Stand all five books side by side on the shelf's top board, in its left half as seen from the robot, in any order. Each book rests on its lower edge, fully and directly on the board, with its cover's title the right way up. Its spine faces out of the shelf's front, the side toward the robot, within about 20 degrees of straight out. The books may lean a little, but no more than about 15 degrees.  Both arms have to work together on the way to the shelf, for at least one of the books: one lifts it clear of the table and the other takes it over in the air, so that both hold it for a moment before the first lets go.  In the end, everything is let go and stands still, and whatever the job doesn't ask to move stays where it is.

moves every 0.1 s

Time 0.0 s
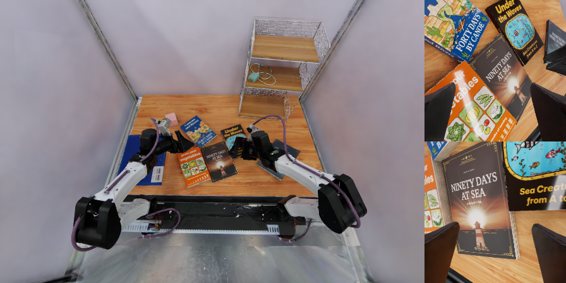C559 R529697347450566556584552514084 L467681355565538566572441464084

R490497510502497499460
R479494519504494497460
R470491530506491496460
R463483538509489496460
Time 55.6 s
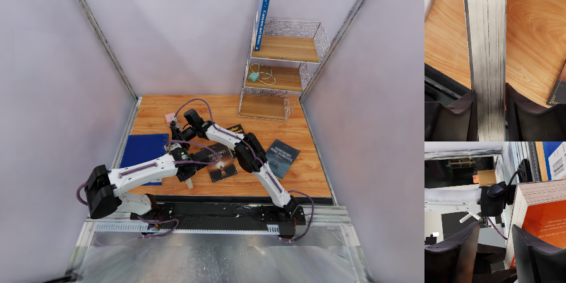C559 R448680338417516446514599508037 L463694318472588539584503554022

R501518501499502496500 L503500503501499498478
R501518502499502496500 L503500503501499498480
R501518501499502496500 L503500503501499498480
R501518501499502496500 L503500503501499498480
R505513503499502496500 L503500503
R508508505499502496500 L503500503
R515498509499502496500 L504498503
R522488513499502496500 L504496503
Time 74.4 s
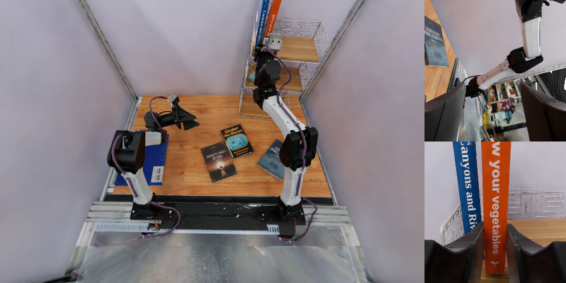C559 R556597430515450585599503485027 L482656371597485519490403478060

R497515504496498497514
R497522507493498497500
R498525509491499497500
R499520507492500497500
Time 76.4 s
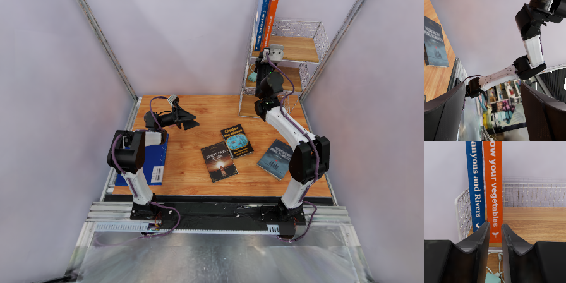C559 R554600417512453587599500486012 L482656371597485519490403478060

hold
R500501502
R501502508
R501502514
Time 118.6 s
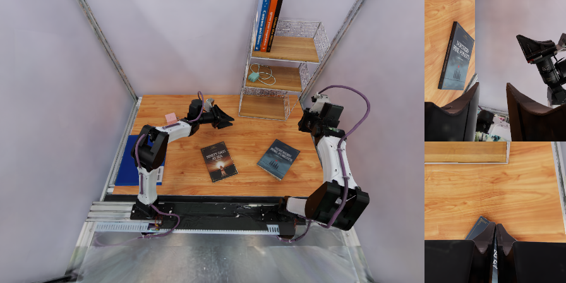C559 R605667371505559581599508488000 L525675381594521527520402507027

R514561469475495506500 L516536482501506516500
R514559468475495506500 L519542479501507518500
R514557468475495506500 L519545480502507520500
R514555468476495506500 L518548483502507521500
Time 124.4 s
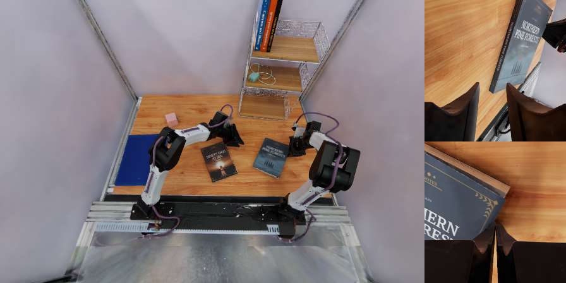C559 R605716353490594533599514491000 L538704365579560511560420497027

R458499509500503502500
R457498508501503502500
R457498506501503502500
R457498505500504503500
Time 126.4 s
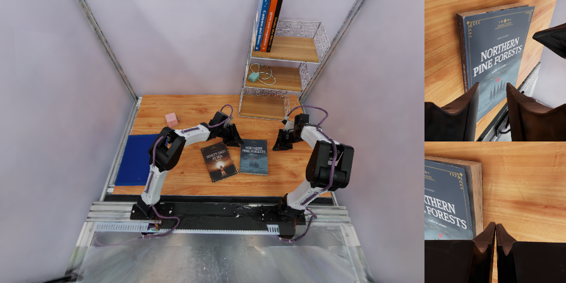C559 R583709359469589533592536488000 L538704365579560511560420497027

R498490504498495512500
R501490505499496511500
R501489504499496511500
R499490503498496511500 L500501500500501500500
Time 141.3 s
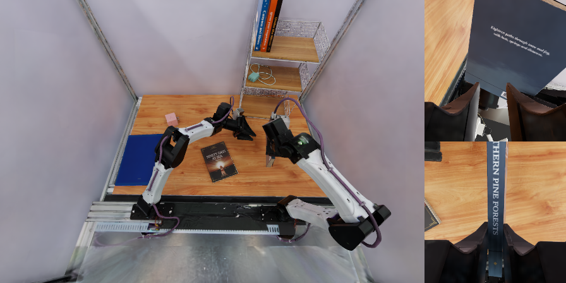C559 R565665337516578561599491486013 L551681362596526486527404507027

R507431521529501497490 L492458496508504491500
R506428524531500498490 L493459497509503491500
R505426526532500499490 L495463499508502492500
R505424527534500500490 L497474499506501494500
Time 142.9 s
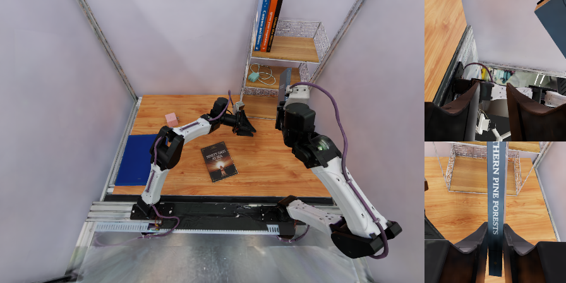C559 R569627357518527595598488485013 L549670361597518485518402498027

R504423513530500506490 L501503501
R503420515531499506490
R501417517533498506490
R499425514529497506490
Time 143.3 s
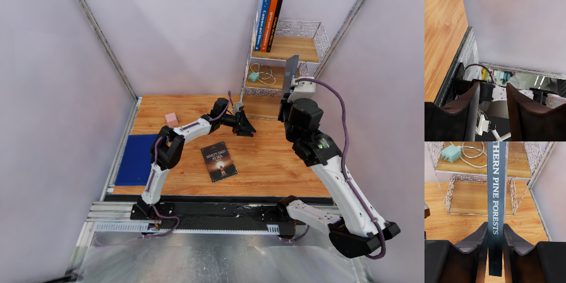C559 R570619362519514597598489483013 L549671361597519485519402498027

R500419515531497506490
R498427507527496506490
R499420510531496505490
R499426504528496506490 L500498499
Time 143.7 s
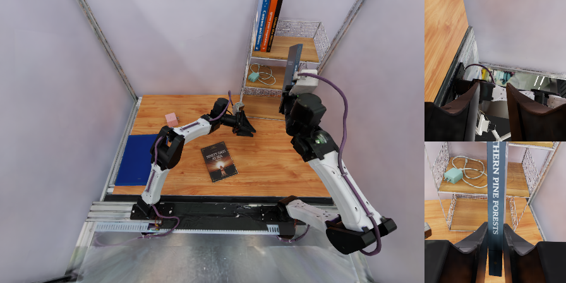C559 R571612367518504598598491482013 L549671361597519485519402499027

R500419508531496505490
R500426503528496505490 L500498499
R500418507531496505490 L500498499
R499425501528496505490
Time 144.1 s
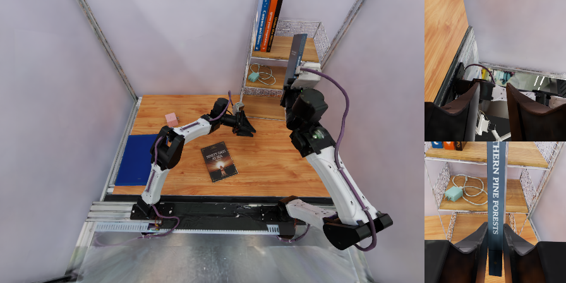C559 R572607372518495598598492481013 L549671361597519485519402499027

R500421507529496505490 L500498500
R500427501526496505490 L500498500
R501424505527495504490
R499430500525495504490
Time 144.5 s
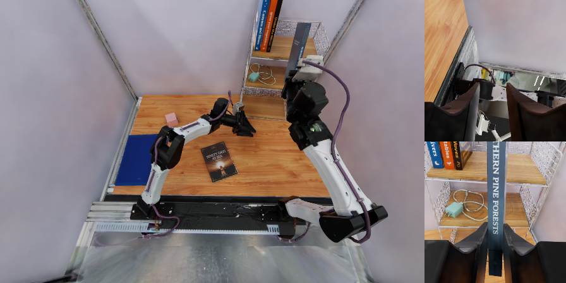C559 R573602378519489598598494481013 L549671361597519485519402499027

R499431504524495504490
R499434505523495504490
R500435506522495504490
R500438503521495504490
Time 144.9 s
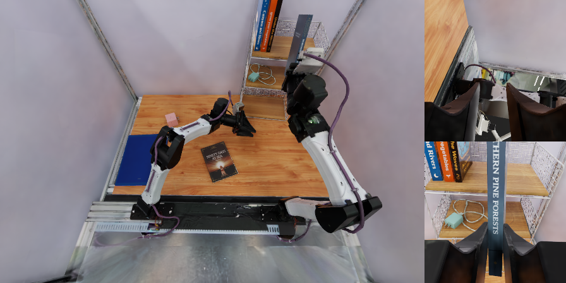C559 R574600384518486597598494481013 L549671361597519485519402499027

R498439497520495504490
R497438494521495504490
R497438493521495504490
R498438494521496504490
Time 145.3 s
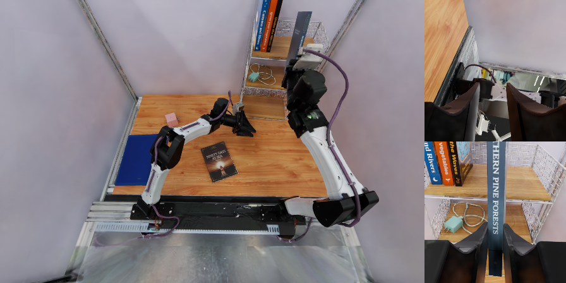C559 R574599388518486597598494481013 L549671361597519485519402499027

R499440495520496504490
R498439495520496504490
R498440493520495504490
R497440489520495504490
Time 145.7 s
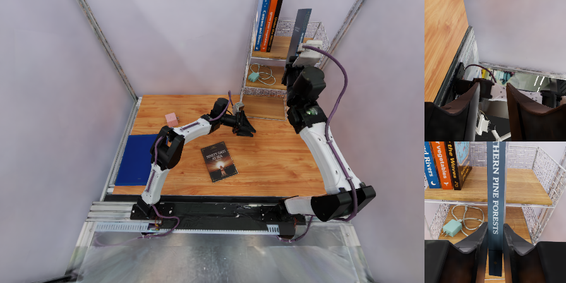C559 R575599390518486597598493481013 L549671361597519485519402499027

R497441486520495504490
R496442485520496504490
R496442485520496504490
R497442485520496504490
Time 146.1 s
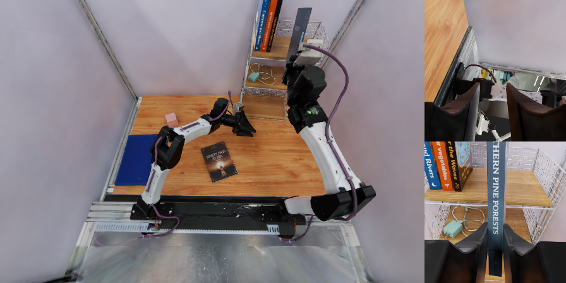C559 R574597391517485597598494482013 L549671361597519485519402499027

R497444485520496504490
R498453487517497504490
R499467489513498503490
R500480492508499502490
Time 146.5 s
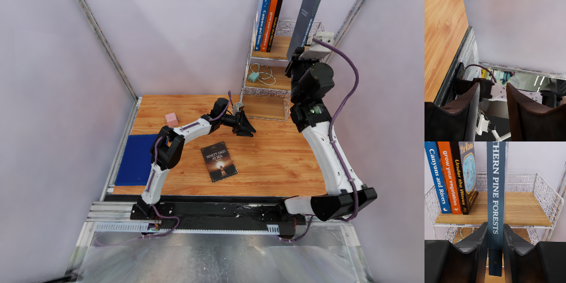C559 R574587389515474595599498484013 L549671361597519485519402499027

R501488493505500501490
R501494495
R501499497
R500503500
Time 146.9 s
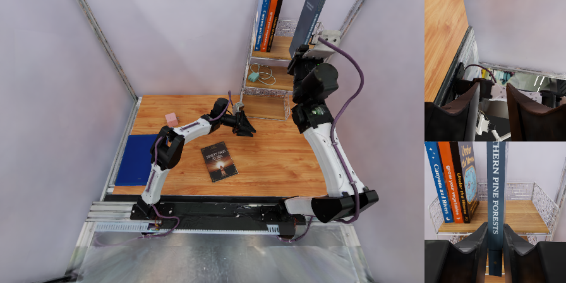C559 R574582387515468593599501484013 L549671361597519485519402499027

R500506502
R499509504497500500490
R500509504497500500490
R500509504497500500490
R500509504497500500490
R500508504497500499490
R500508504497500499490
R499508503497500499490
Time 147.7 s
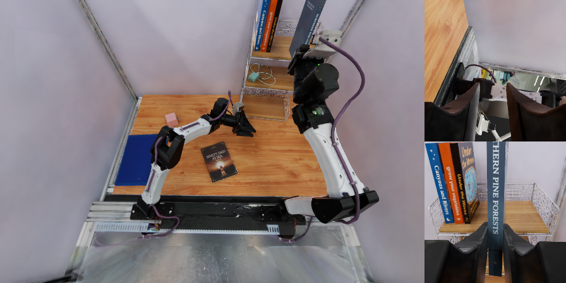C559 R574582387515468593599501484013 L549671361597519485519402499027

R500507503
R500506503
R500504502
R500503502
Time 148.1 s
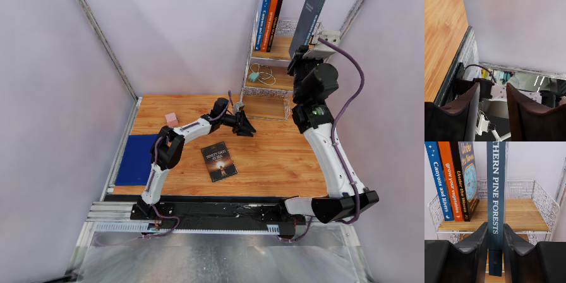C559 R574583387515469594599501484013 L549671361597519485519402499027

R500503502
R500503502
R500502502
hold
hold
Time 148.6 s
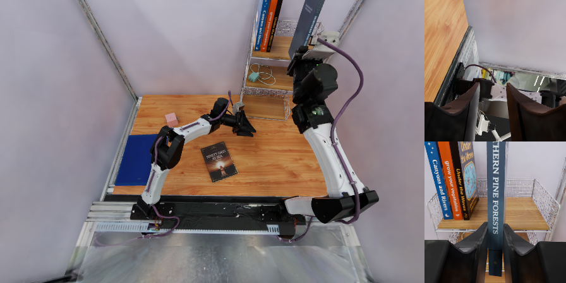C559 R574584387515470594599500484013 L549671361597519485519402499027

hold
R496502514505500499490
R492505527510500499490
R489508539514499498490
R487509545516499497490
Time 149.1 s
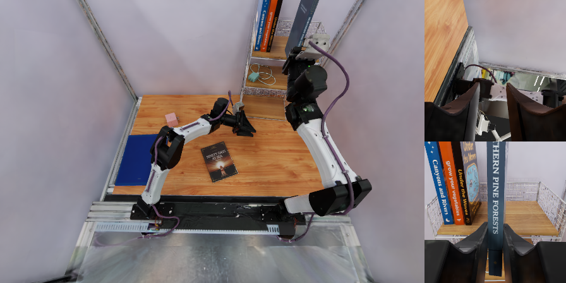C559 R572588396514465593599500485013 L549671361597519485519402499027

R487503543517499497490
R489492537519499498490
R491484532517500499490
R493476529515500500490
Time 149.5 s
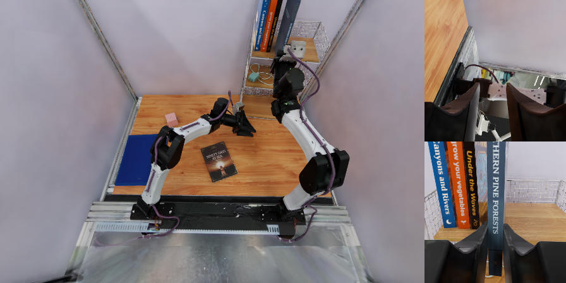C559 R568598412512459591599498486013 L549671361597519485519402499027

R494473528513500500490
R494475527510500500490
R497480524508501500490
R498485523506501500490
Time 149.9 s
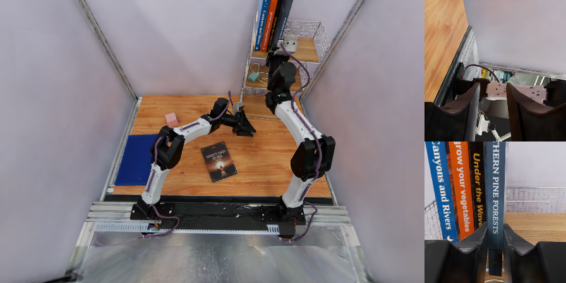C559 R566597422512456589599499486013 L549671361597519485519402499027

R500490518505501500490
R501493513505500500490
R501495505504500500490
R500498501504500500490
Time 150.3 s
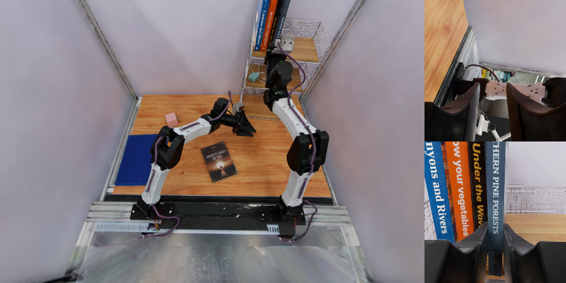C559 R566600428512454588599499486013 L549671361597519485519402499027

R500500499
R500502499
R500503499
hold
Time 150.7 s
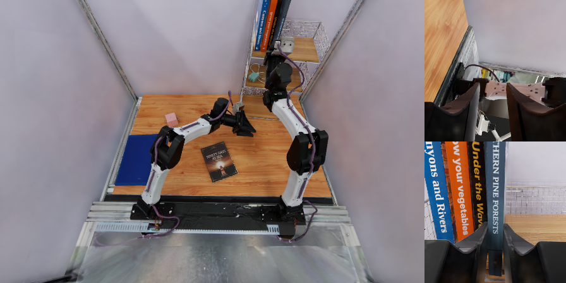C559 R566600428512453587599500486013 L549671361597519485519402499027

R500500500501500500516
R500500500500500500516
R500500500500500500515
R500507503497501500500
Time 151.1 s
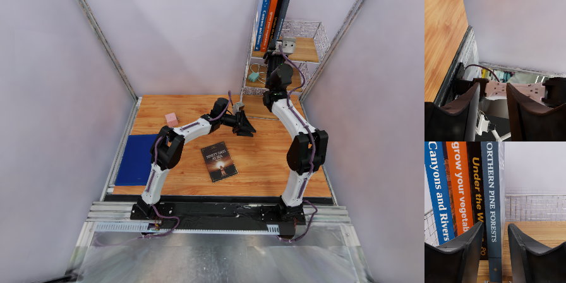C559 R566597427512448584599501487028 L549671361597519485519402499027

R500512505494501499500
R500513506494501499500
R500513506494501499500
R499512499494501499500
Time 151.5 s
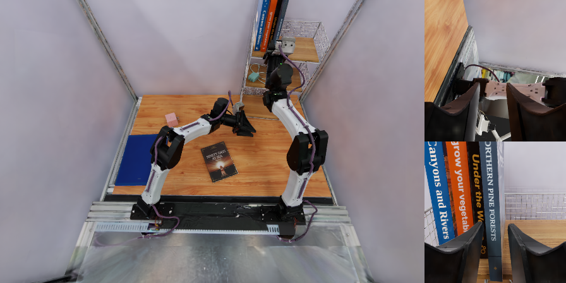C559 R566598427512449585599501487028 L549671361597519485519402499027

R498509492496501500500
R497507477
R496501462
R496490456
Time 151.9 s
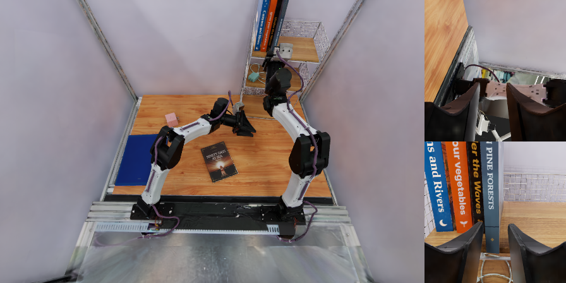C559 R566606424512457589599498485028 L549671361597519485519402499027

R494478455505500501500
R493477466507500501500
R495486479505500501500
R496494489503500501500
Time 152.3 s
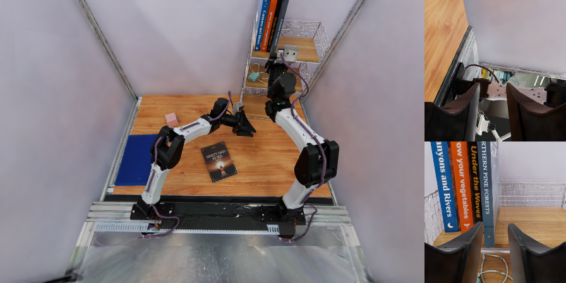C559 R566600415513453587599499485028 L549671361597519485519402499027

R495499494
R495499494501500501480
R495498494502500501480
R495498494502500501485
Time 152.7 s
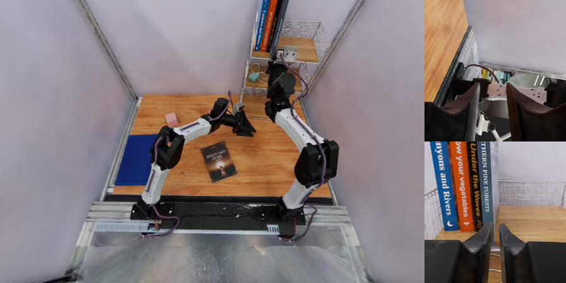C559 R566601415513454588599500485007 L549671361597519485519402499027

R495497494
R497494494
R500493495
R501493496
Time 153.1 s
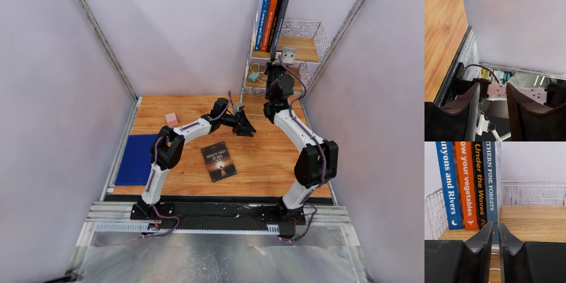C559 R565601414513452587599500485006 L549671361597519485519402499027

R502496504
R502501513
R503502521
R504502527
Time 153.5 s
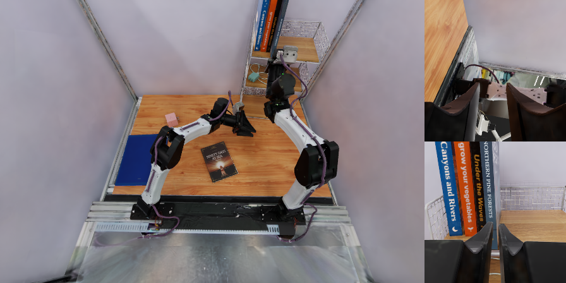C559 R565598414514450586599501485006 L549671361597519485519402499027

R503506531
R503513530496499499500
R504516528495499498500
R504514526495499498500
